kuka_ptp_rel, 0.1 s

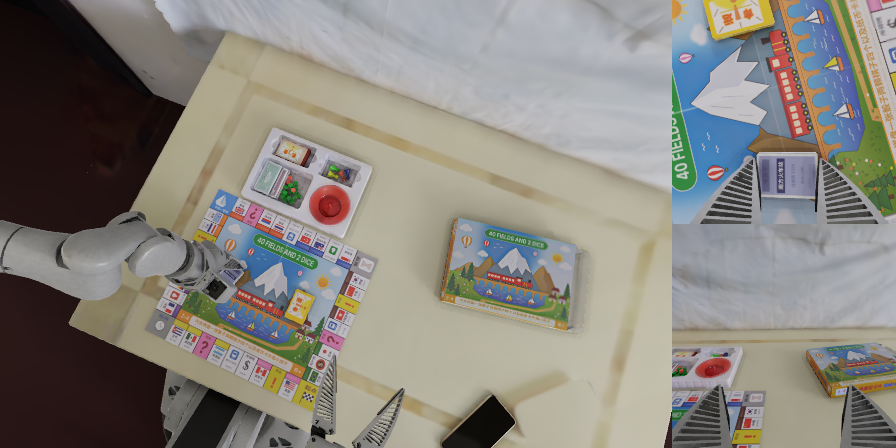R joints -127 4 8 -163 4 -16 5, 345 -265 208, 94 -2 -34, -2 -100 1, 119. L joints -33 48 108 -122 -23 53 -48, 388 89 19, -4 -13 -99, -96 27 1, 60. Camera 453 -159 878, 18 8 -98, 40 -91 0

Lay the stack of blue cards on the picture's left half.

R: GRIP(119.2)
L: PTP_REL {A1 0.11, A2 -0.06, A3 -0.08, A4 0.06, A5 0.04, A6 0.03, A7 -0.03}
L: GRIP(55.6)
